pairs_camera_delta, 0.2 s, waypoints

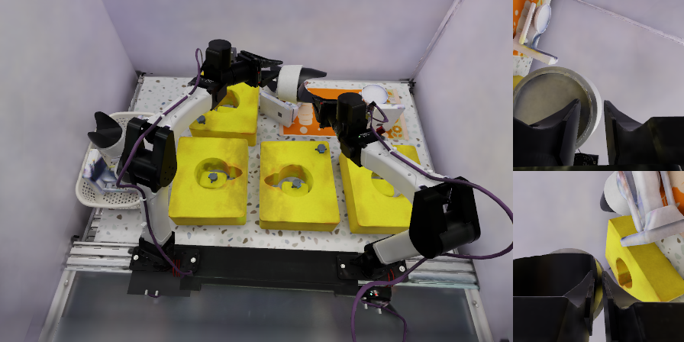R 183 -210 870, -7 -64 76, 1 76 64, 9. L 60 -302 846, 80 -39 45, 0 -76 -65, 26. Camera 893, -1 -47 -88

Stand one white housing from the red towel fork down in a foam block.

R: position x=+0 y=+0 z=+0 rotation rx=+0.1 ry=-0.1 rz=+0.0 grip=-9 | L: grip=-26
